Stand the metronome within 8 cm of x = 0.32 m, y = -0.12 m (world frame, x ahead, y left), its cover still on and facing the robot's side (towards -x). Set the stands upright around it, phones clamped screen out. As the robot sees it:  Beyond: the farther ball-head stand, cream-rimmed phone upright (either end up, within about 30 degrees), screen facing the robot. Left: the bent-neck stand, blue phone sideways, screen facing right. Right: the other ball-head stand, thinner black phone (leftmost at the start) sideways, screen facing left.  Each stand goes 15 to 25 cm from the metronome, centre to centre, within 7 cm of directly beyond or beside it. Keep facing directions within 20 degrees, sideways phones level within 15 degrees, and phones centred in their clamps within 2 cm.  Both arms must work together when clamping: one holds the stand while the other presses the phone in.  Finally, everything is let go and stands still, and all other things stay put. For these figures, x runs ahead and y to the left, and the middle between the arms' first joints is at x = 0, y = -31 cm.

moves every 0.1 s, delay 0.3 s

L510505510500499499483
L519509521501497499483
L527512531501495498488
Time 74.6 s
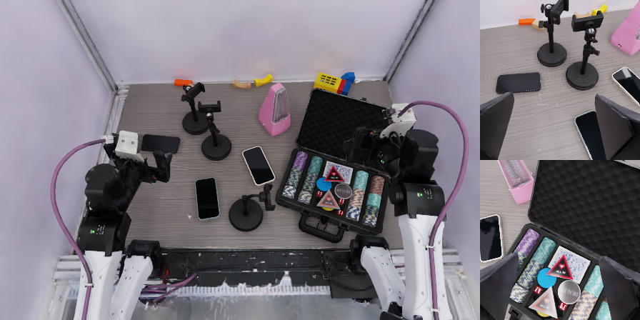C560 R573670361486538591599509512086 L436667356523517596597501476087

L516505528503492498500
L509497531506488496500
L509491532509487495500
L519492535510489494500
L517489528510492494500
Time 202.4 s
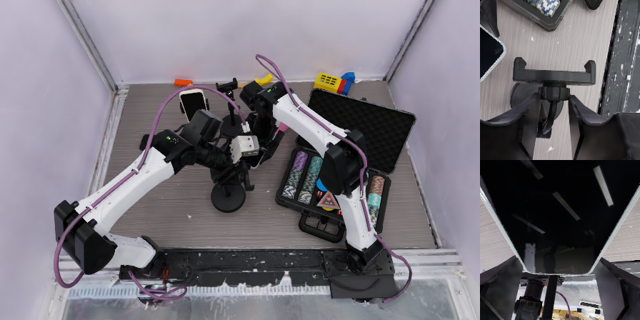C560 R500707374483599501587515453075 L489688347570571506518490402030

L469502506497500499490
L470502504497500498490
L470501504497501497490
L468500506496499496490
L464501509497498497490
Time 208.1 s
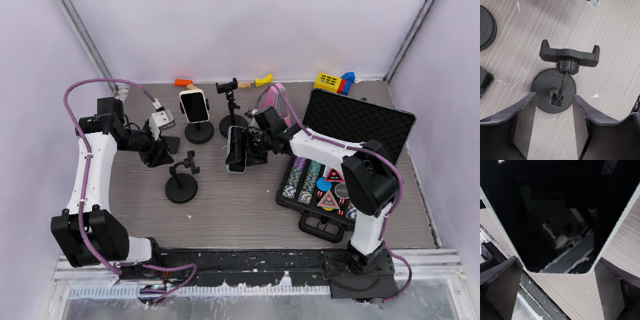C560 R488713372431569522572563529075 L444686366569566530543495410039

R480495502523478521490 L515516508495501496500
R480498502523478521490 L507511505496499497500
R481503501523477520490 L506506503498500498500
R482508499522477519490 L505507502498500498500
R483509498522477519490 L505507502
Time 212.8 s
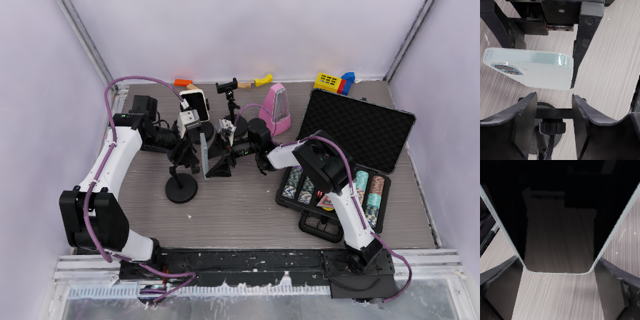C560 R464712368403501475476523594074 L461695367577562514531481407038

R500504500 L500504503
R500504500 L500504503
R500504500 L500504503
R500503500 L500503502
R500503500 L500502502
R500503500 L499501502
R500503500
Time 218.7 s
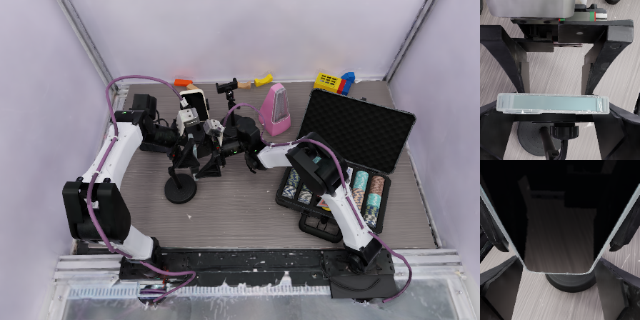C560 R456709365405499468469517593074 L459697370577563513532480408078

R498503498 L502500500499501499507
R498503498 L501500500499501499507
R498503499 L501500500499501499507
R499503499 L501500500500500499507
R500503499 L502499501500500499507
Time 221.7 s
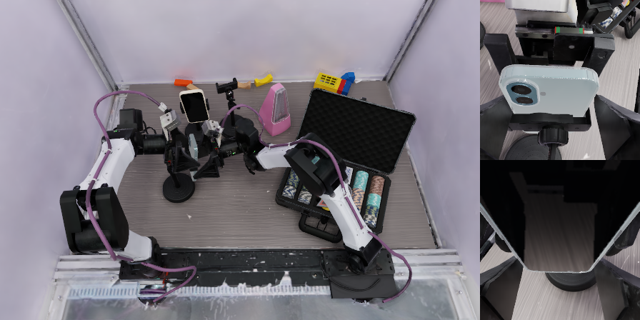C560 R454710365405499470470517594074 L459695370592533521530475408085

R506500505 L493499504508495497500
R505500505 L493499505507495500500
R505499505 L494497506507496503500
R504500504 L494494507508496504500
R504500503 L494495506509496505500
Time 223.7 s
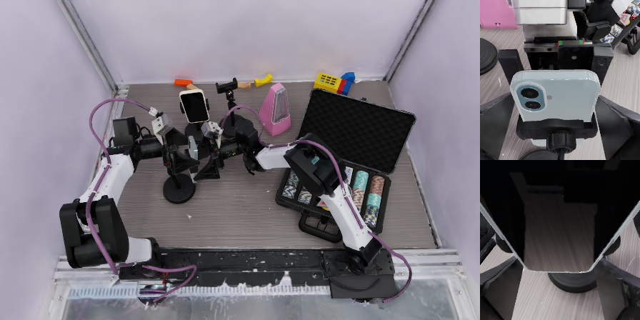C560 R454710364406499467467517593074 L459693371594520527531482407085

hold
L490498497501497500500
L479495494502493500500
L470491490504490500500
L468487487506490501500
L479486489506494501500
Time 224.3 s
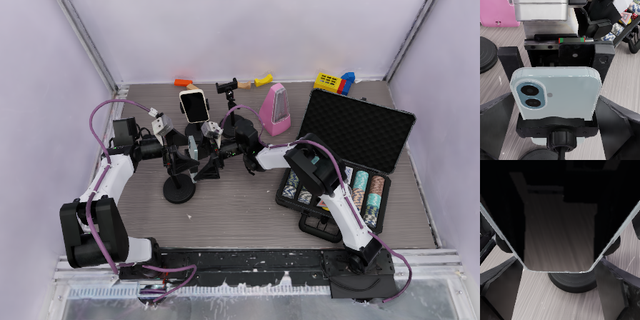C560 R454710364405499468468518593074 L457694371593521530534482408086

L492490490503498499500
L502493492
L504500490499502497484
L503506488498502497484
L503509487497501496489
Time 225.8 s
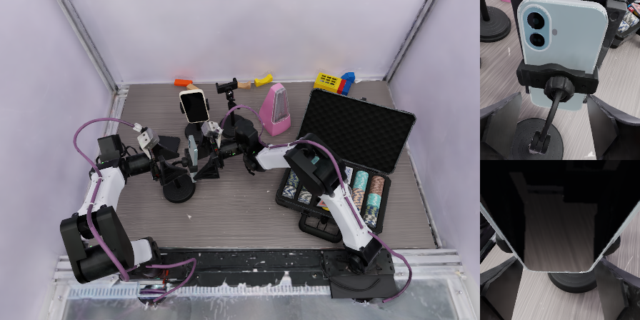C560 R454710364405499468468517593074 L448700365589523540545479413070

L506494498500502498460
L505494499501502499467
L504494499501502499470
R498499497 L501494500501500499475
R498499498 L500495500501500499476
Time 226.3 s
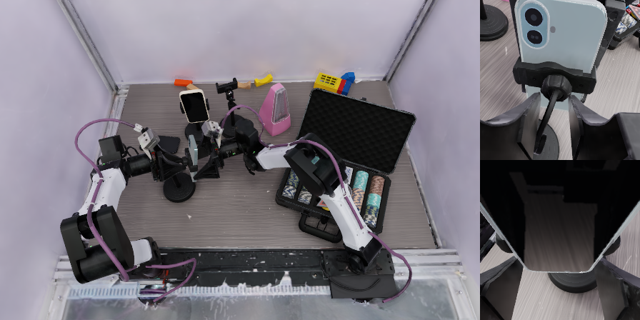C560 R454710365405499469469517593074 L449700365589522540544477413028

L500495500501500499476
L500495500
L501495500
L501495500
L501495500
L500495501
R497499499 L500495501
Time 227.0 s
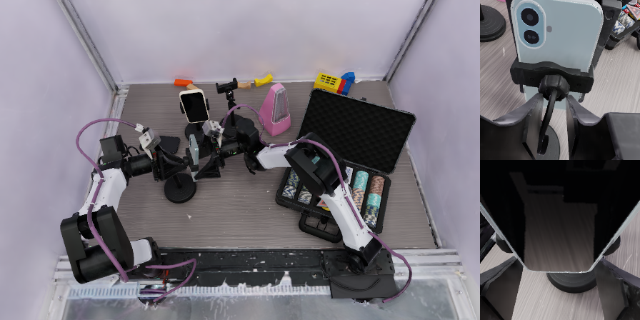C560 R455710365405499468468518593074 L450700365589522539544477413025

R495499499501500501490 L501495501
R495499499 L501495501
R495499499 L501496501
R495499499 L500496501
R495499499 L500496501
R496499499 L500496501
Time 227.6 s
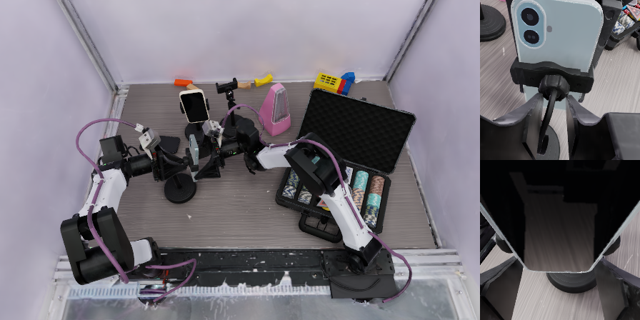C560 R455710365405499468468518593074 L450700365589522539544476413025

R496500499 L501496501
R496499500 L501496501
R496499500 L501496501
R496500500 L500497501
R496500499 L500497501
R496501499 L501498500
R497501499 L501498500
R497501499 L501498500
R497501499 L501498500
R497501499 L501498500
R497501499 L501498500
R497501499 L501498500
R497501498 L501498500
R497501498 L501498500
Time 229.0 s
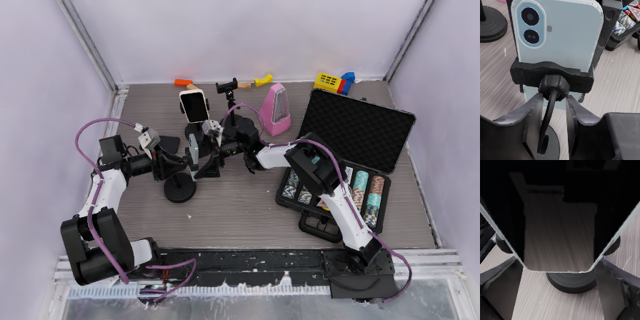C560 R455709365405498468468517593074 L449700365589522540544477413025

R499501499 L501498500501501500540
R501502500 L501498500501501500540
R501501499 L501498500501501500540
R506499501 L499509499497499502509
R509499504 L498516498494498502505
R509499504 L499517497493498502500
R509499504 L493512497495495502500
R509499504 L487508496498493503500
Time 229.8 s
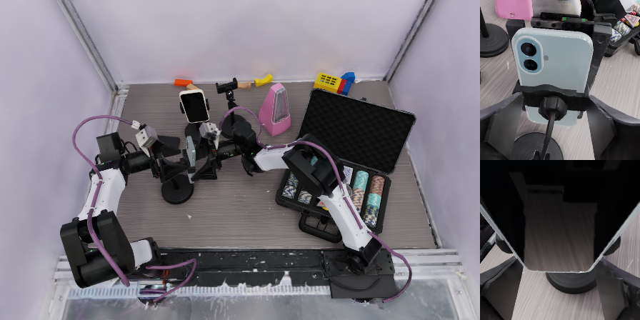C560 R452710364405498469469516594074 L450695366591517539541482411068

R509493504 L477500495501490504500
R508489504 L470494494505488505500
R507488503 L474493495505489505500
R507481503 L484495497504493504500
R507474503 L492496499502497503500
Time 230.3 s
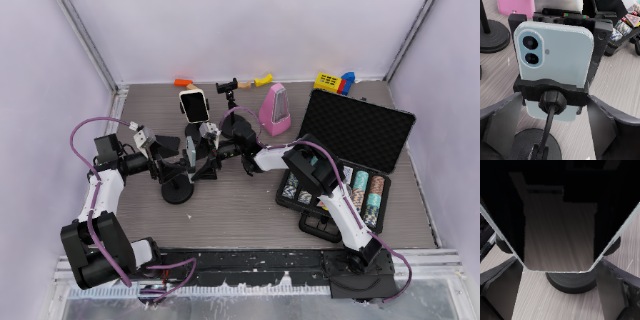C560 R452710364405498469469516594074 L447695365589518542545481413069

R507470503 L494498501502498503500
R507466503 L494498502502498503500
R507463503 L493499503502497502500
R507460503 L493499503501497502500
R506457503 L494499503501498502500
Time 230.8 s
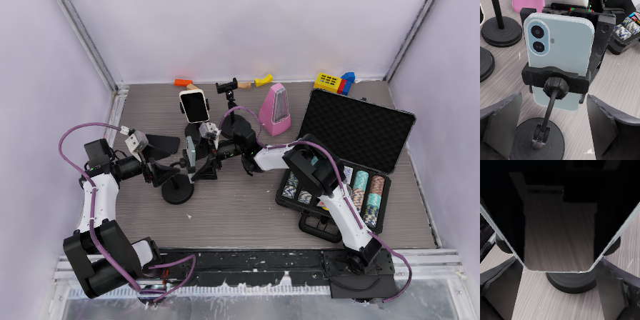C560 R452710364405499469469517594074 L444694363586519547550484415069

R506454503 L496499502
R506452503501500503490 L498499502
R506452504502500504490 L498502501
R505453504502500504490 L499503500
R505454504503499505490 L499502500
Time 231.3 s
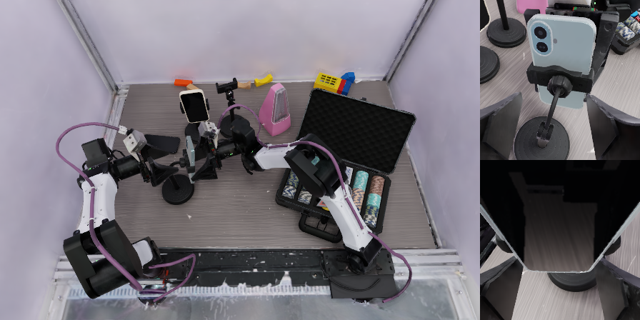C560 R453710363405502469470520593074 L442693364585519549551487415069

R505454504503499506490
R505454504504499506490
R505455504504499506490
R505455504504499506490
R503457503505499507490
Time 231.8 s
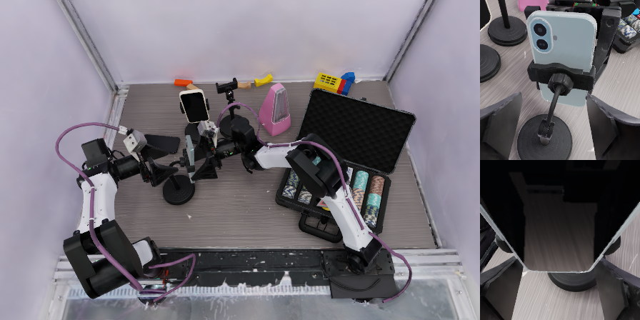C560 R453709363405503469471522593074 L442693364585520549552487416069

R501461502507499508490
R499469500508499508490
R498481499507499506490
R498494500505500504490
R498504500
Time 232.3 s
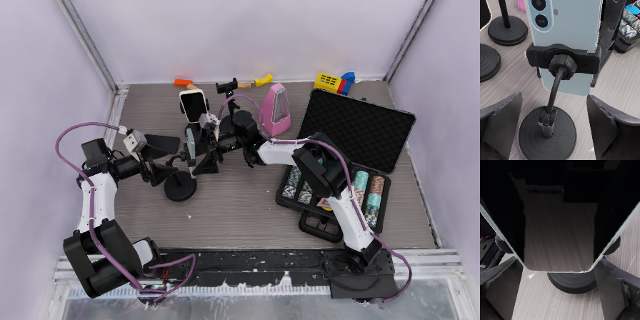C560 R455701365405502469470524593074 L442693364585520549552487416069

R498507501
R498508501
R499509501
R499509501
R499509501
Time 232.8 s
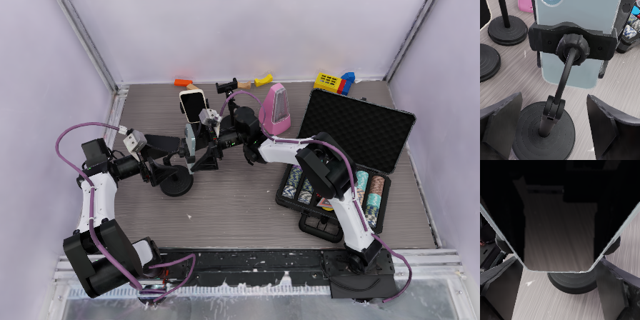C560 R455695364405498468468517593074 L442693364585520549552486416069

R500510502
R500509501
R500509501
R500509501
R500509500
R500509500
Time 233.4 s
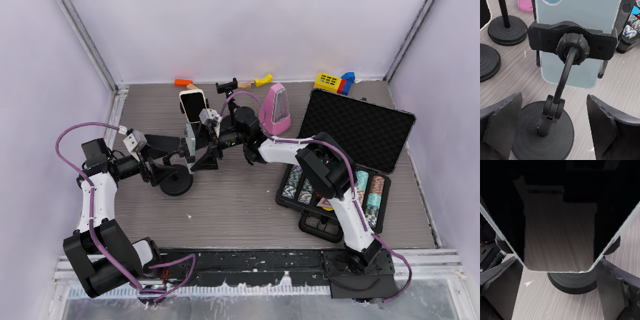C560 R454695365405498468468516594074 L442693364585520549552486416069

R500509499
R501508499
R500507499
R500505500
R500502500
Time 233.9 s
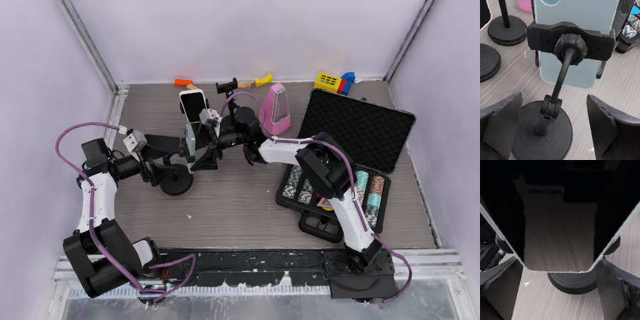C560 R454696365405498469469516594074 L442693364585520549552486416069

hold
R500498500
R500498500
R500498500 L486498498500501504517
R500498500 L471495496499502509517
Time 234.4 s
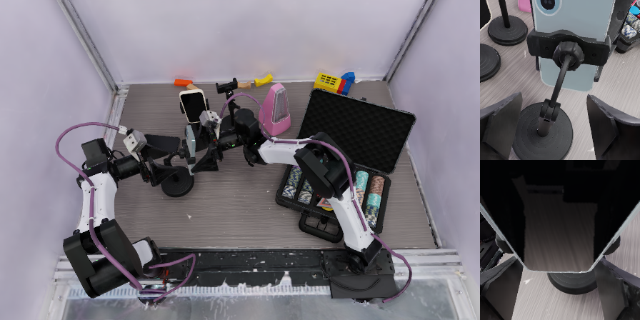C560 R454698365405499469469518594074 L442693364585520549552486416069

R500498500 L459494493498504512512
R500498500 L475500485496505509500
R500498500 L482509481494509513500
R500498500 L480512485494510517500
R500498499 L481510492496508516500
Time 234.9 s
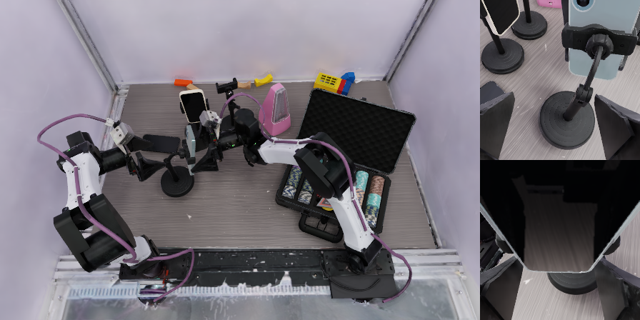C560 R454698365405499469469518594074 L428691368582527551555493417086

R500498499 L479517501495508518500
R500498500 L481523507493509520500
L480527518493509524500
R500498500 L481531525493510525500
R500498500 L489526518495508520500
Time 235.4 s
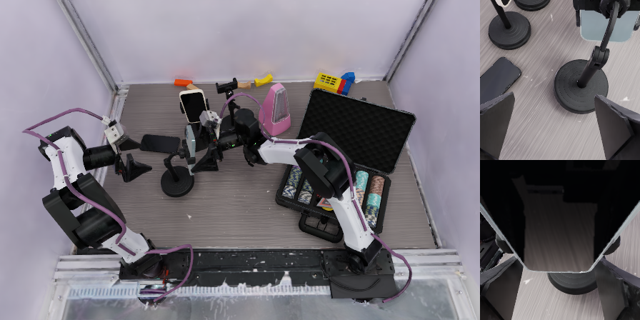C560 R454698365405499469469518594074 L421693368579542545549501413086

L487526522495506520500
L486527524495506521500
L489522522496505518500
L490526526495506519500
L488527526495506521500
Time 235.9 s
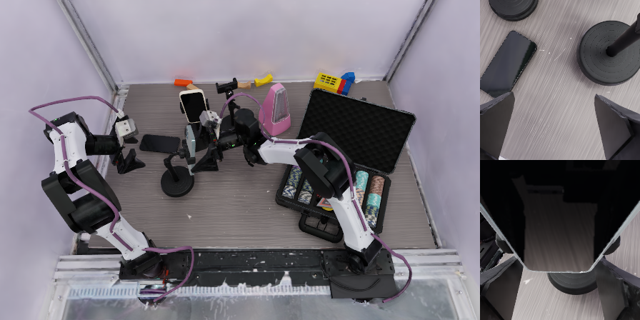C560 R454698365405499469469518594074 L414701377569563535538509408086

L489522523496505518500
L489525526495506519500
L487527526495507521500
L489521522496506518500
R485500501500503501490 L492523521495507518500
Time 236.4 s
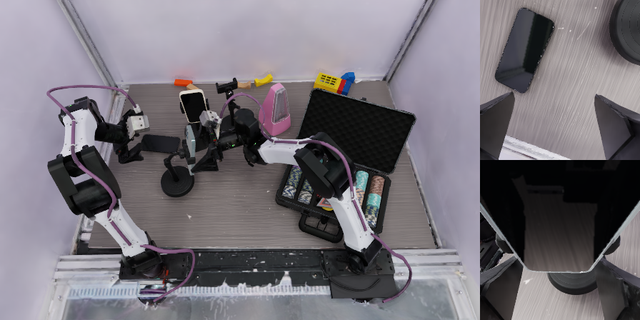C560 R454698365405499469469518594074 L410711388556579526526513404086

R470501501501507503490 L491523520495507519500
R464502502501509503490 L490519521496507518500
R455504503501511503490 L492524522496510520500
R452505505500513502490 L491526522495511522500
R461503509501512502490 L492521518496510519500
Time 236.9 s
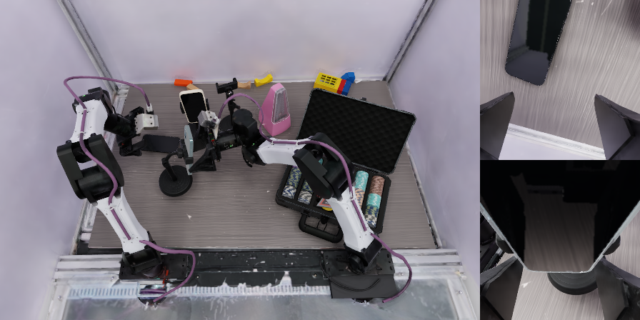C560 R451698365404498471471517594074 L406717397542589519517513402086

R462502512501514501490 L495522520496511520500
R462502512501514501490 L496523520495512522500
R460504512502514502490 L502524521495513525500
R460507511503514504490 L508528519495515527500
R473517507502510502490 L499510506499504519500
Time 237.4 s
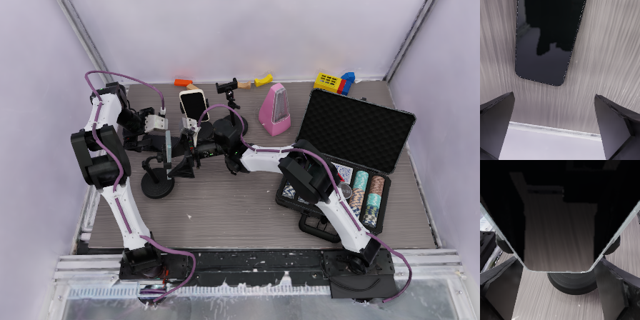C560 R436700363402498481481517597074 L403726405524596511503511401086

R484524507501507500490 L485490499505493511500
R493519508501505500490 L475475493509483504500
R496509508502503501490 L470466487510477501500
R497504507502503502490 L476458489513475500500
R497507507502503501490 L486457491514474500500
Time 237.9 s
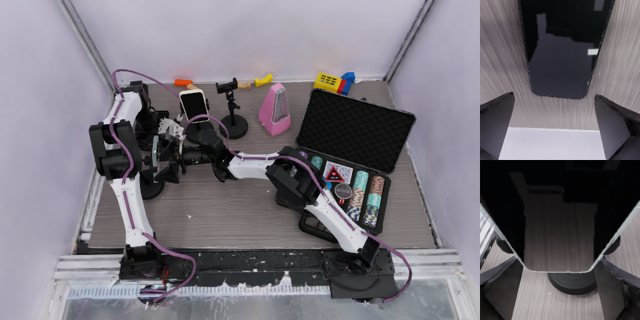C560 R426708363400501491491519598074 L405733410506600507491507401086

R497507507502502501490 L495463491513474499500
R497506506502502501490 L498468491512474499500
R497506506502502501490 L498477493508480499500
R497507506502502501490 L498479492508480499500
R497507506502502501490 L497480493508481500500
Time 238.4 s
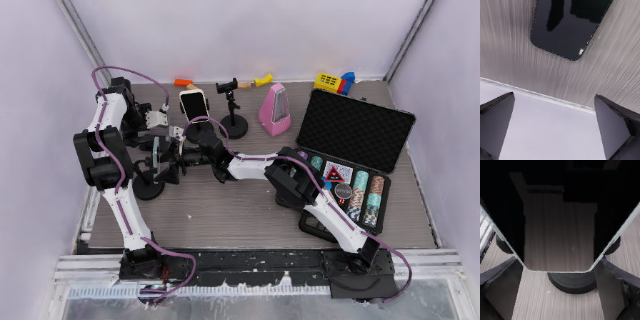C560 R426709364400501492492519598074 L398721407503598521519520404086

R497506506502502501490 L496479492508481500500
R498506506502502501490 L496480493507485501500
R499505504 L496481495507487502500
R500505503 L497484494507487502500
R500505503 L497485493506487501500
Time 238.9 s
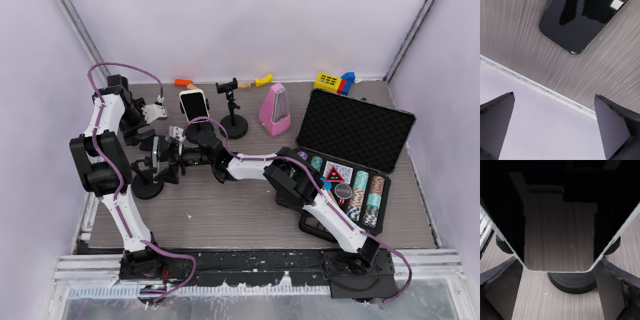C560 R425710364400500492492517598074 L397715406500596528539526412086

R500504502 L497483493507486501500
R500504502 L497481494508487501500
R501504501 L498484495507490502500
R501504501 L498488496505493502500
R501504501 L498491497504495502500
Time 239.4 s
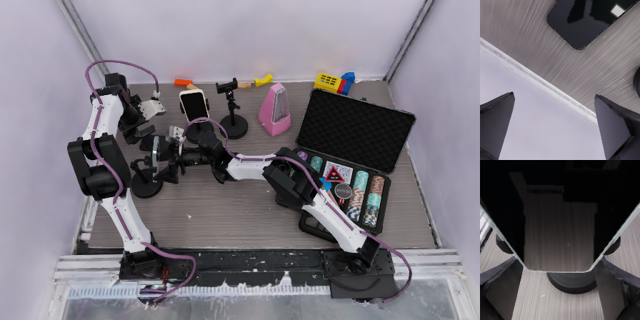C560 R425710365400499493493517598074 L397712405497595532549529418086

R501504501 L498493497503496502500
R501504500 L499493497503496502500
R501504500 L499493497503496502500
R501504500 L499493497503497502500
R501504500 L500493499502499502500
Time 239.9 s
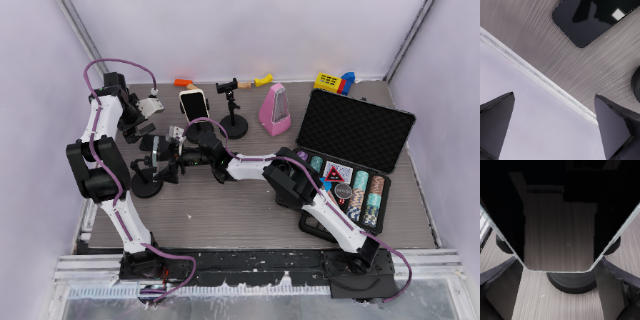C560 R425710365400499493493517598074 L396711404496594534552531421086

R501504500 L501495500
R501504500
R501504500 L501502501
R501504500 L501502501
R501503500 L501502501
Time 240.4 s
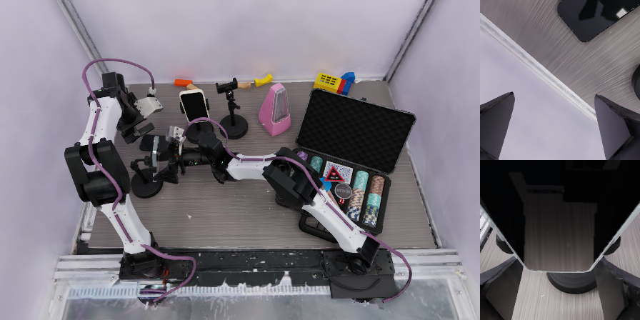C560 R425710365400499493493517598074 L395709403493593536554534423086

R501504500 L501502500
R501504500 L501502501
R501504500
R501503500
R501503500
R501503500
R501507500
R501510500
R501510500
R500509499
R501508495492498499490
R501508491486497498490
R501507489479495498490
R501506487474493497490
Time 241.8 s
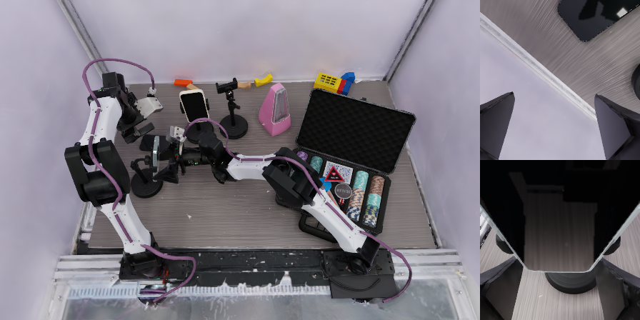C560 R425710366400498494493516599074 L395709403493593536554534423086

R501506483469491497490
R500505479466489496490
R500505476464487495490
R499504473464485495490
R500504473463484494490
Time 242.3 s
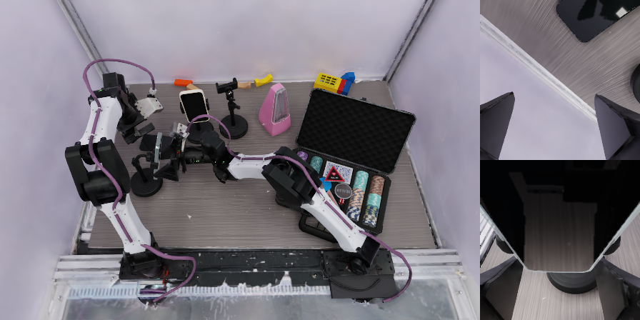C560 R426709367400495495494526596074 L395709403493593536554534423086

R500503473463484494490
R501502472463484494490
R501502472463484494490
R501501472463484494490
R501500474463484494490
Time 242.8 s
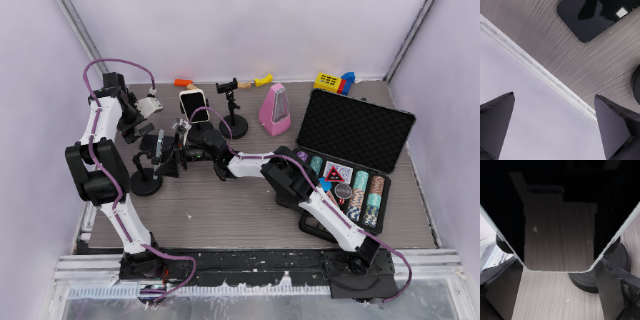C560 R426708366401491491488551585074 L395709403493593536554534423086

R501499476464484494490
R501498476464484494490
R501498477464484494490
R501497477464484494490
R501497478465483494490
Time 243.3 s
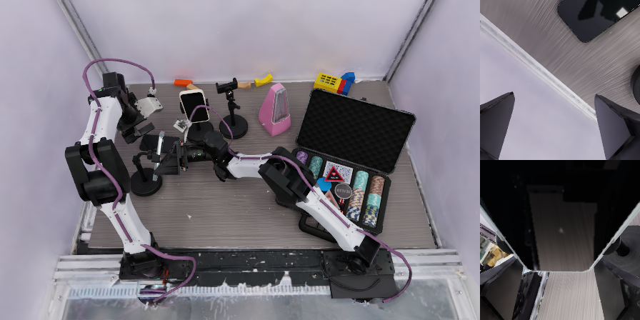C560 R427707364402487486481573566074 L395709403493593536554534423086

R501497480465483494490
R500498481465483494490
R500498481465484493490
R500498482465484493490
R499498482465484493490
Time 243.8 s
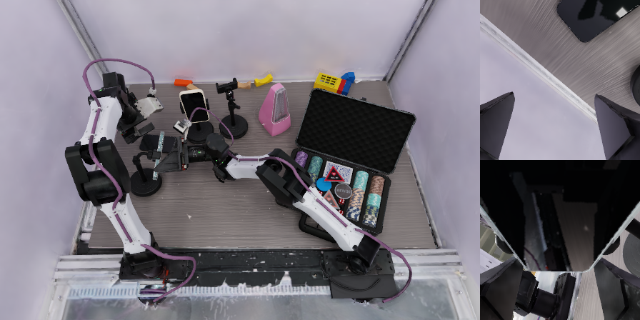C560 R427705362404480482475588541074 L395709403493593536554534423086

R498500483471485493490
R497502484478487493490
R496504483483489492490
R496505484486490492490
R496506484487490492490
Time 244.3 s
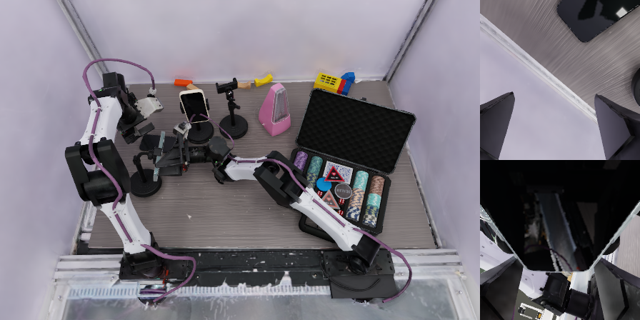C560 R428702361406474480471595514074 L395709403493593536554534423086

R496506484488490492490
R495506486489491493490
R496506488491493493490
R496506492492495494490
R497507497494498496490
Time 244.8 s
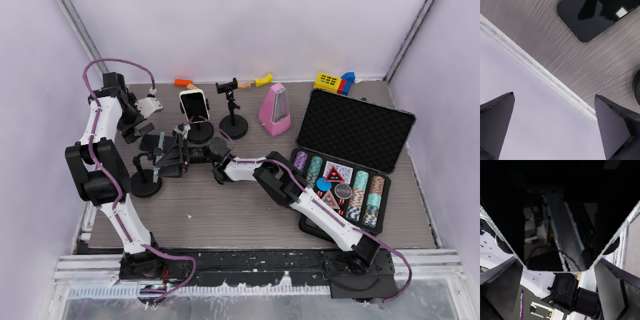C560 R428702360406474478471595509074 L395709403493593536554534423086

R498506501496500496490
R499506503497501497490
R499507503498501498490
R499507503
R499507503
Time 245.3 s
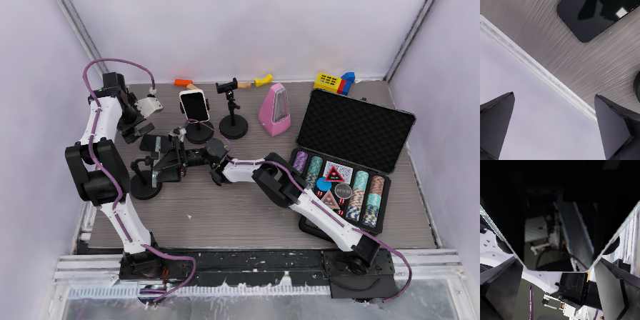C560 R428701357407475474474597501074 L396709403493593536554534423086

R499506503
R499506503
R499506503
R499505503
R500505503
R500502501
R500498499500500500490
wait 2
R500499500500500500514
R500498500500500500513
R501499499500500500512
R503494500504501503500
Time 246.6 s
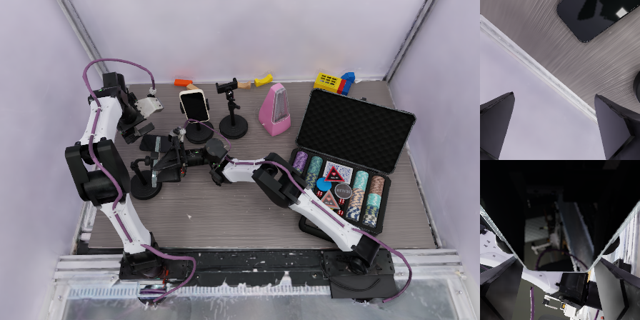C560 R428701357407476474474597501074 L396709403493593536554534423086

R503493500505501504500
R503493500505501504500
R503493500505501504500
R503491496505501504500
R503489493504500503500
R503489493503499503500
R501488493503498501500
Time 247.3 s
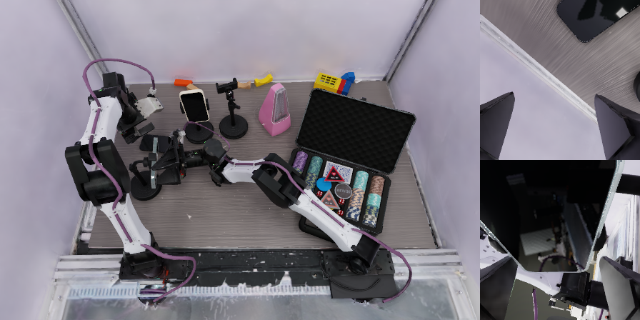C560 R427703356406478474478598497086 L396709403493593536554534423086

R501488493503498501500
R501488493503498501500
R500488493503498501500
R500488494503498501500
R500488494503498501500
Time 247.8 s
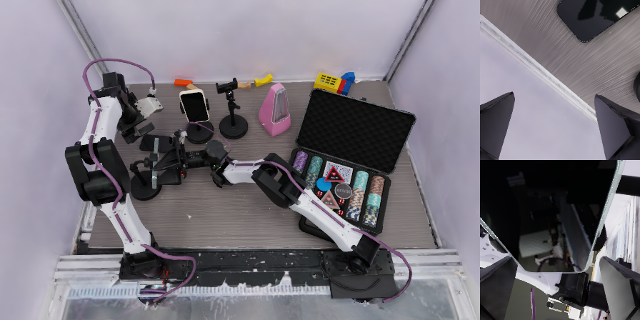C560 R428703356406477475477597497086 L396709403493593536554534423086

R500488495502498502500
R500488495502498502500
R501488498
R501489499
R501489500
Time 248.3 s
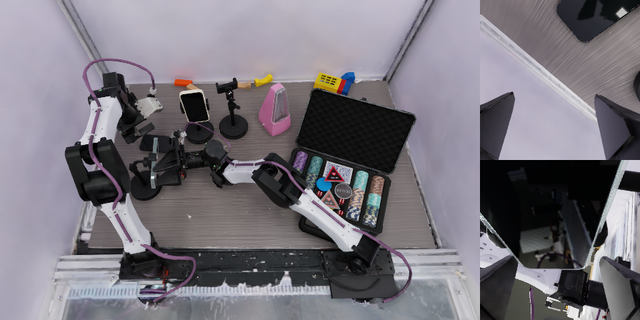C560 R427703355406478474478597498086 L396709403493593536554534423086

R501489502
R501490504501501503500
R501492504
R501494504
R501495504
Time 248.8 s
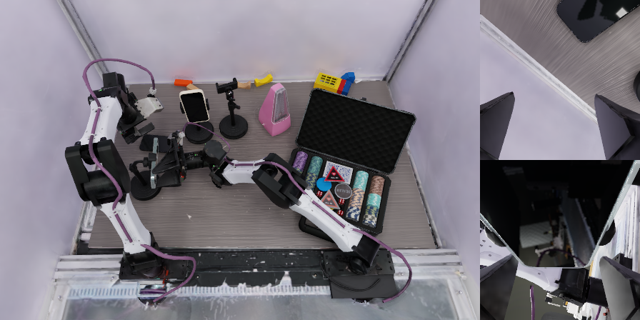C560 R428702354407478472478597499086 L396709403493593536554534423086

R500495503
R500495502
R500497502
hold
hold
